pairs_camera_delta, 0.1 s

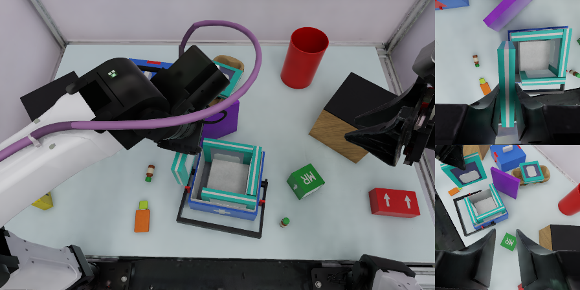R 222 -28 427, -74 -31 59, 58 -73 36, 34. L -60 -8 527, 10 -4 99, 97 23 -9, 20. Camera 707, -1 -45 -89

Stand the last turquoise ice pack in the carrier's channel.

R: position x=+0 y=+1 z=-2 rotation rx=+0.1 ry=+0.1 rz=+0.0 grip=+1 | L: position x=+5 y=+18 z=+4 rotation rx=-5.7 ry=-0.5 rz=-3.0 grip=-20
